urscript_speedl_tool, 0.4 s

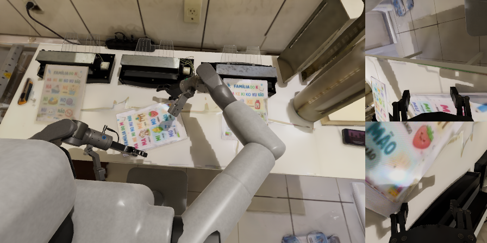R -87 720 427, -68 71 18, -68 -71 18, 72. L -180 720 132, 69 71 -16, -69 71 16, 72. Camera 762, 0 93 37, 100 0 0

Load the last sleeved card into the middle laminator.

speedl(in_tool([0.022, -0.031, -0.031, 0.00, 0.06, -0.04]), a=5) # right
rq_move(1) # right
speedl(in_tool([0.000, 0.022, -0.023, 0.01, 0.05, 0.02]), a=5) # left
rq_move(0) # left
